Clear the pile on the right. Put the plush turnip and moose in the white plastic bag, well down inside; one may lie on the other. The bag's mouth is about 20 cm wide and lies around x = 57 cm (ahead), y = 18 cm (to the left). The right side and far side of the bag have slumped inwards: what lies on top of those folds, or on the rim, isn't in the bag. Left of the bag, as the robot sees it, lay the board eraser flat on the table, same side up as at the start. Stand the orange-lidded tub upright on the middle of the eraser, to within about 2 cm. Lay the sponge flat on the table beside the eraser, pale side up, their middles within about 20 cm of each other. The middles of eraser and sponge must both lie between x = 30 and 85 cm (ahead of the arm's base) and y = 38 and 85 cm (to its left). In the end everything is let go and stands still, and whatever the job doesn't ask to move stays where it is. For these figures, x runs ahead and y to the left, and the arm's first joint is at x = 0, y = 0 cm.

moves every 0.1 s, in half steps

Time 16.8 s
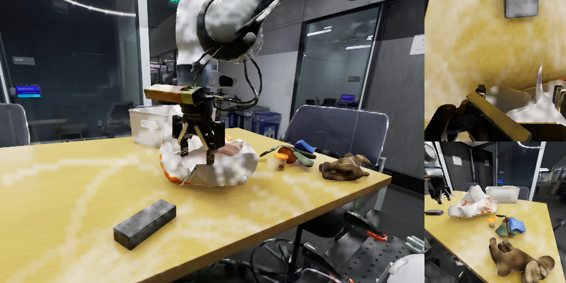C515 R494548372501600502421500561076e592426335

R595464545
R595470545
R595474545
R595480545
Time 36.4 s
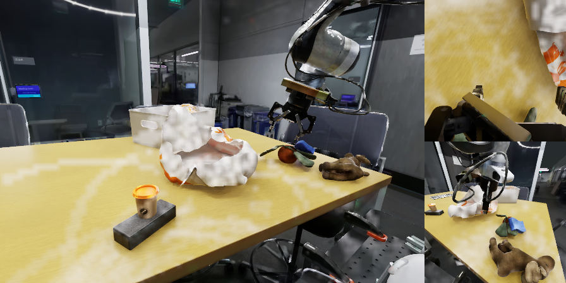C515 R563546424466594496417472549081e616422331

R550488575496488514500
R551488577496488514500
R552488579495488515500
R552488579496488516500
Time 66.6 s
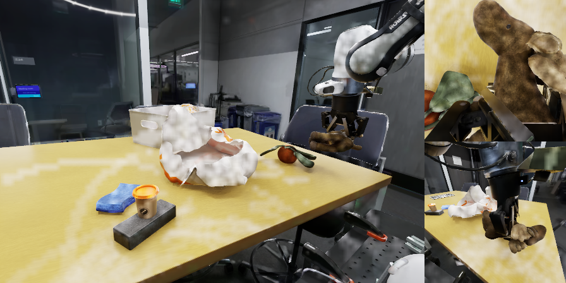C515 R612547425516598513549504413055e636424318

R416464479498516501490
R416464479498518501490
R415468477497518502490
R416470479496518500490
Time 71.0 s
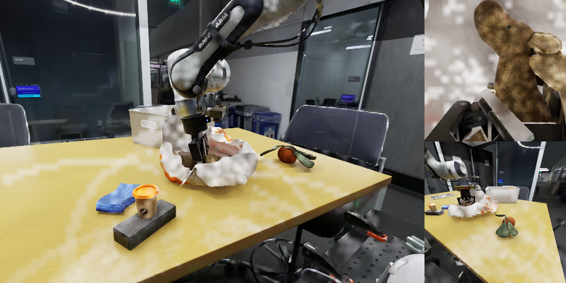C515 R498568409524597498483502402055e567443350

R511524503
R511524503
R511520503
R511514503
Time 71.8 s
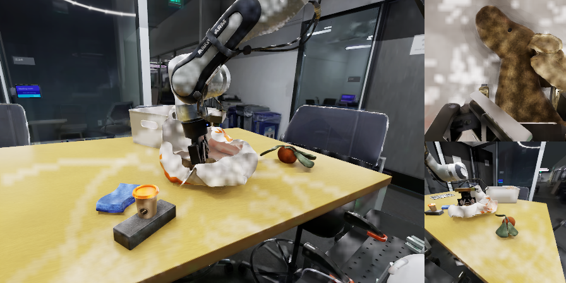C515 R498571410523597498482502402074e566444351

R512502500498500501513
R507498496
R504498495
R504496495
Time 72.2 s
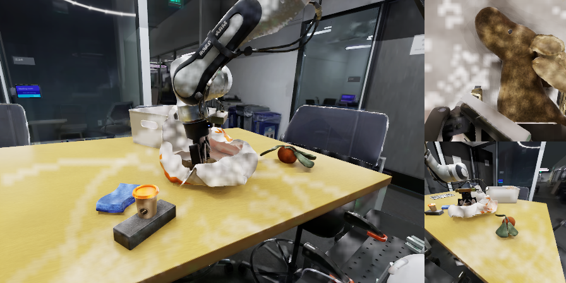C515 R499572410523597497481502402083e566444351

R502494496
R502494496
R501496497
hold
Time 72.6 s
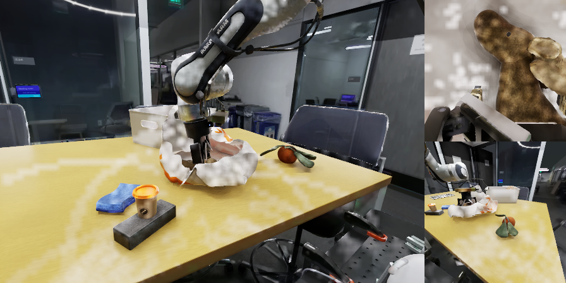C515 R499571410522597497482501402083e567443351

hold
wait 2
R491456500
R484410500
R494378506
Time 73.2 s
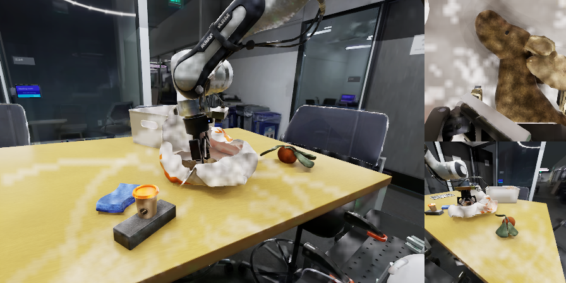C515 R498566410521598498482501402083e569441350

R509362511
R535384521501504502500
R557416532505508504500
R579452538506510506500
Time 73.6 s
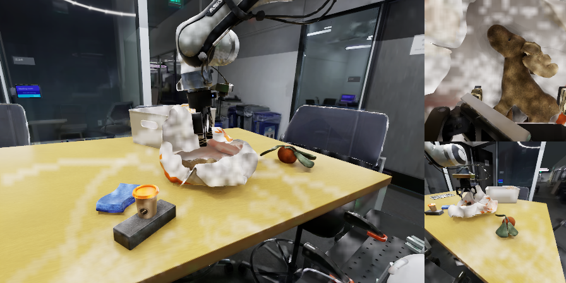C515 R500548413518598498480502402083e577435347

R593474539506510506500
R595488538507510508500
R592490537508508509500
R591492538509508508500
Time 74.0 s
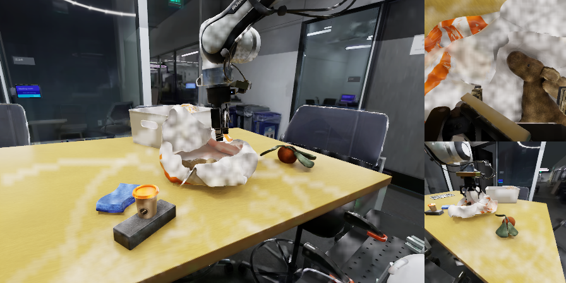C515 R514546419513599499474503403083e586430346

R590490536509506508500
R589490539509506508500
R590490541509506508500
R590490541509508508500
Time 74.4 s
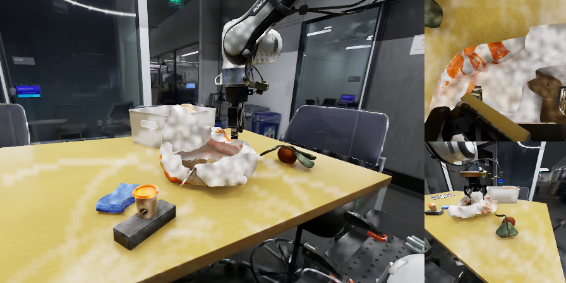C515 R526545425508600501469504405083e594427344

R591492542509508508500
R588492542510508510500
R588494542510506510500
R588494542509506508500
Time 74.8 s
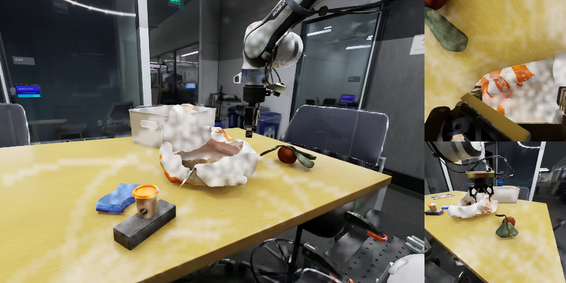C515 R539545431502600505465505407083e601425342

R586494541509506508500
R584494542509508508500
R584496542510508510500
R584498542509508511500
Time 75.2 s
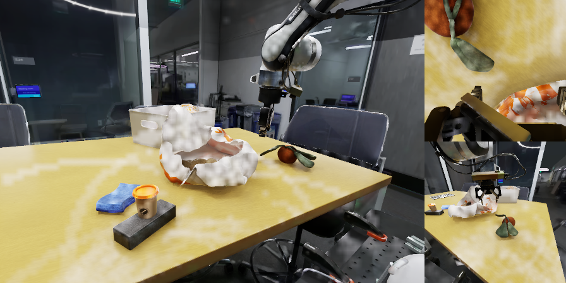C515 R552546437498600509460507409083e606424341

R584498542508506509500
R581500541506506510500
R579500542506508510500
R579502545507508512500
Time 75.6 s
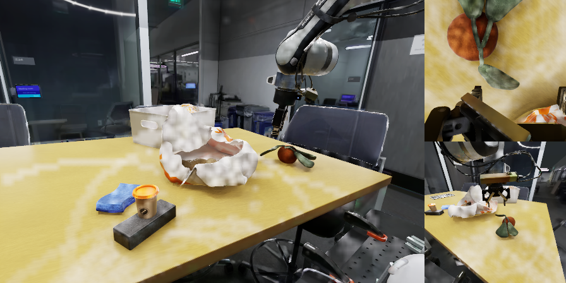C515 R565547442493599512456508411083e610423340

R579504545509508511500
R554500534507504508500
R547502531506504506500
R542500529504504507500
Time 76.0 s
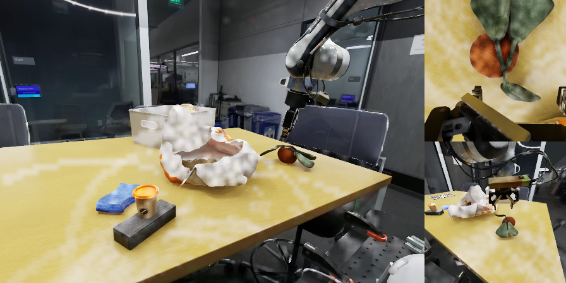C515 R574548447489598515452508412083e612423340

R543500531505504509500
R536500528506504506500
R526508525
R515516519
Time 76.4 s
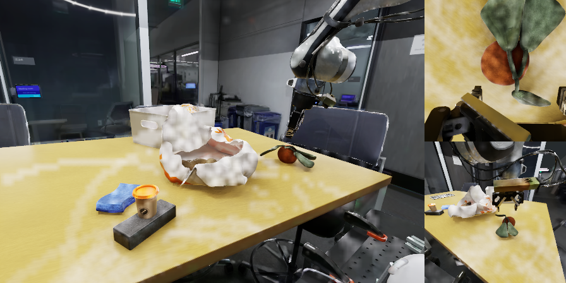C515 R579549449485597517450508414083e612423341

R508520518
R509522520
R511524524
R512524525
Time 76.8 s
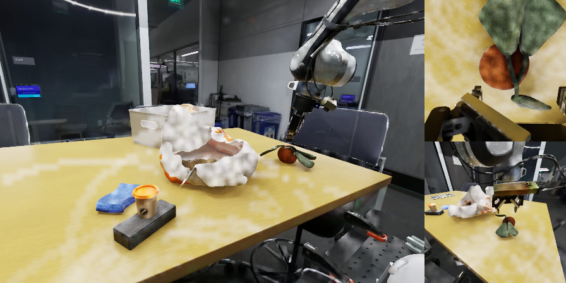C515 R579552448485597517450507414083e612424342

R512524525
R512520525
R509514525
R508508523
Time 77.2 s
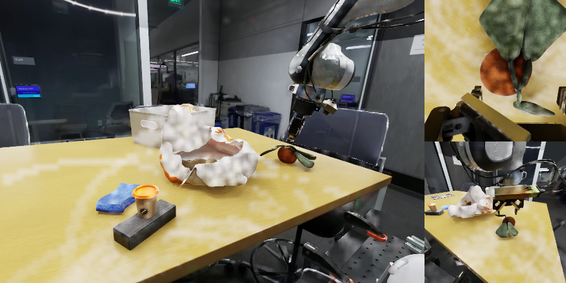C515 R580554448485597517450507414083e610424343

R507504524
R506502522
R505502520
R501500518
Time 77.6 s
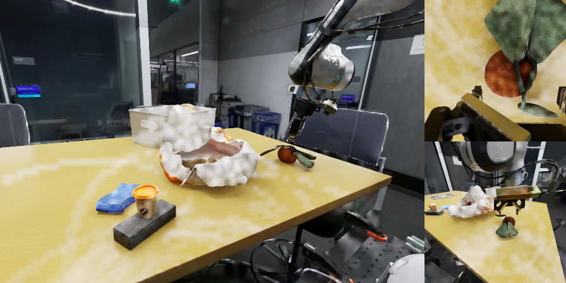C515 R581554450486597518450508414083e609424344

R498500513
R495500507
R496500500
R496500498
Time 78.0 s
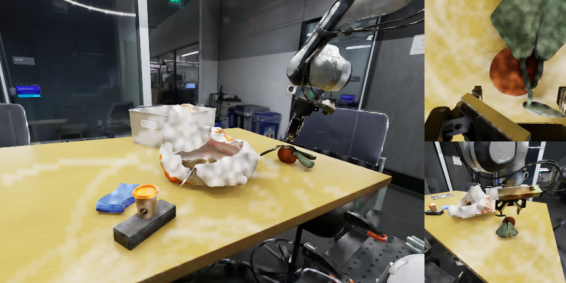C515 R581555452486597518450509414083e608425346

R498500497
R500498496
R500498496
R500498496
R500498496
R500498496
R500498496
R500498496
R500522496
R499544494
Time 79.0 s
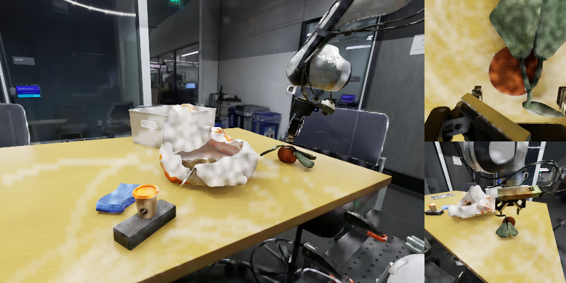C515 R581555451485597518450508414083e607425346

R498566497
R499580503
R497588511
R494590517
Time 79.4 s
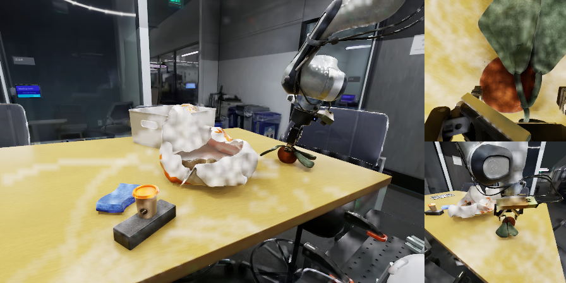C515 R580565450484597517450507414083e602427351

R498566520
R502542520
R505520520502500496460
R505508518503500498460
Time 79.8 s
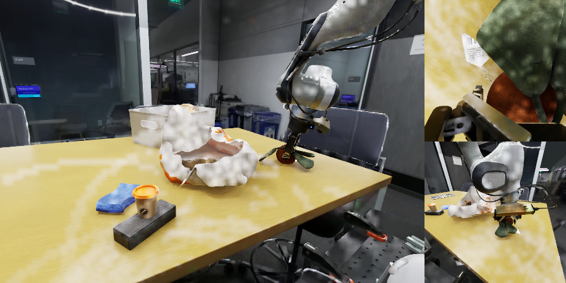C515 R579571451486598516450507413076e597430355

R504504516504500500460
R505504513503500501460
R505506509502500499460
R504506507502500499460
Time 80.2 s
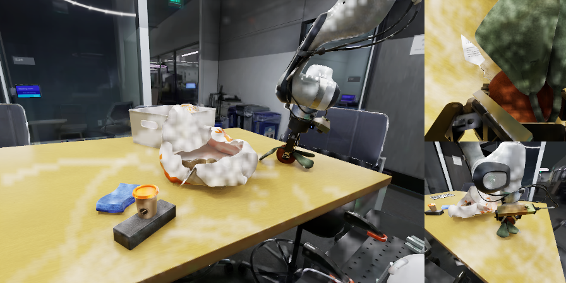C515 R580571452485597517450508414066e598430356

R500506504502500499460
R498504501
R500504500
R499504498
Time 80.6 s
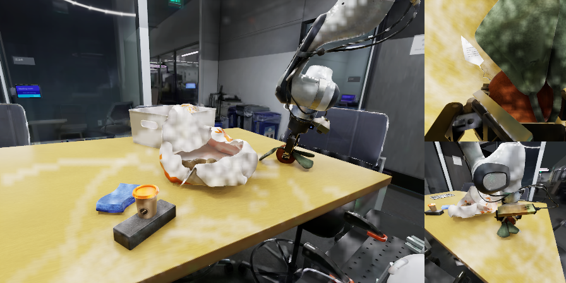C515 R580571453486597518450509414066e598430356

R501504497
R501488497
R502470496
R501436495
R501404495
R498370488
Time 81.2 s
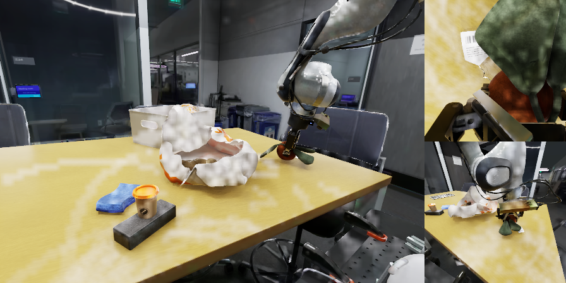C515 R581566455488597519452511413066e600429354

R494350481496504505490
R495380475494504506490
R498420471494504506490
R501458469496502505490
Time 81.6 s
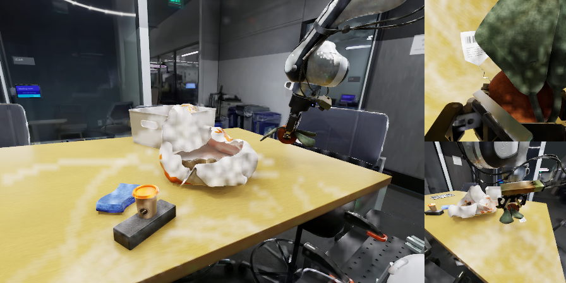C515 R580550456486597520451511413066e608425346

R502484471
R502492471496502500490
R503492473
R502488476
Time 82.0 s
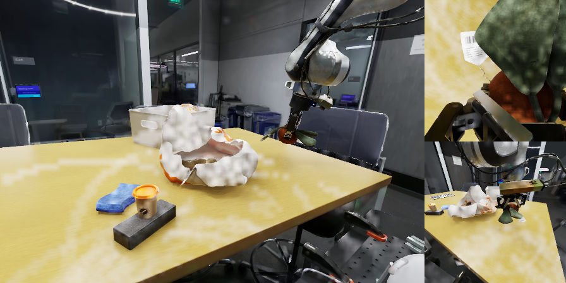C515 R580550454487597519451510414066e609424345

R502486483
R501488490
R500492496
hold
